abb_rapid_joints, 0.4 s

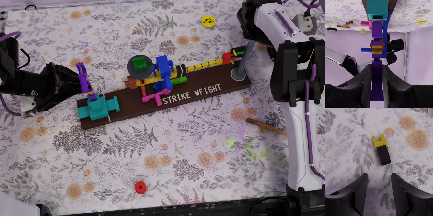R joints 3 152 132 -86 64 112, 474 -418 32, -7 -90 -42, -99 11 -6, 38. L joints 4 95 72 -62 44 -99, 326 191 170, 14 -69 -71, 98 20 -1, 14. Camera -47 19 813, 42 -2 -91, -7 -100 -1
T_ROB_R: MoveAbsJ [3.0,152.4,132.0,-86.5,64.0,112.4], vmax, fine, tool0;
T_ROB_R: g_MoveTo 38.1;
T_ROB_L: MoveAbsJ [4.4,94.7,72.4,-62.3,44.0,-99.2], vmax, fine, tool0;
T_ROB_L: g_MoveTo 13.8;

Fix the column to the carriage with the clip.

T_ROB_R: MoveAbsJ [2.6,152.9,131.5,-87.8,64.6,111.5], vmax, fine, tool0;
T_ROB_R: g_MoveTo 38.6;
T_ROB_L: g_MoveTo 0.0;
